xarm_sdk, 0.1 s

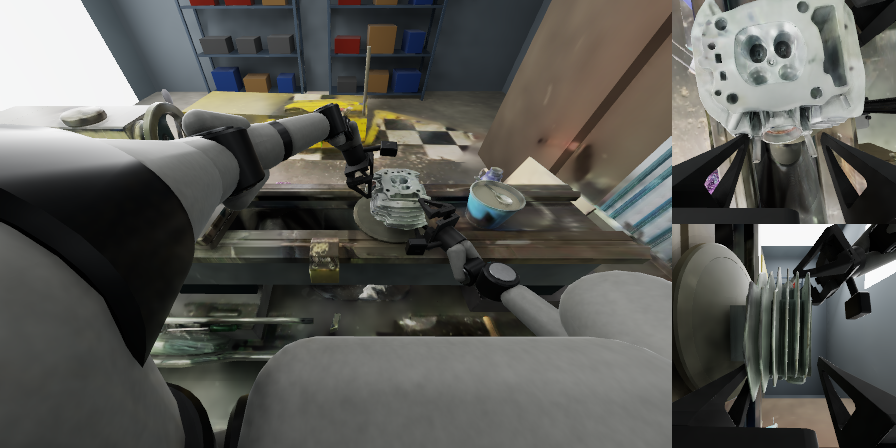R 520 -166 94, 89 45 1, -2 0 100, 76. L 611 -35 117, -6 -44 -90, -99 15 0, 88. Base. Camera 64 59 518, 70 0 -72, 0 -100 0
right.set_servo_cartesian([519.9, -165.5, 94.4, 89.2, 0.4, 117.0])
right.set_gripper_position(715)
left.set_servo_cartesian([610.6, -34.5, 117.4, -179.7, -26.2, -98.8])
left.set_gripper_position(827)
base.move(0.0, 0.0, 0.0)

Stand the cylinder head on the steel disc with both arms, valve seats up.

right.set_servo_cartesian([518.4, -162.6, 92.9, 89.3, 0.1, 117.4])
right.set_gripper_position(714)
left.set_servo_cartesian([610.6, -34.3, 117.4, -179.8, -26.3, -98.8])
left.set_gripper_position(830)
